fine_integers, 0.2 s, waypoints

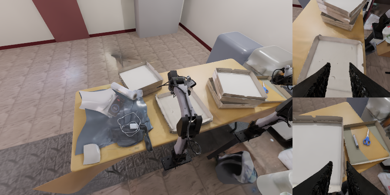R 241 -574 293, 63 -29 -72, -43 -90 -1, 29. L 333 124 294, 9 -75 -65, -99 -13 1, 40. Camera -122 567 950, 60 -18 -78, -30 -95 0
24110,-57378,29267,27033,-6157,11042,2942,33262,12357,29426,18392,-15961,8348,3955

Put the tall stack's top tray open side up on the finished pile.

24180,-57538,29076,27038,-6181,11022,3026,33260,12354,29429,18385,-15957,8350,4000
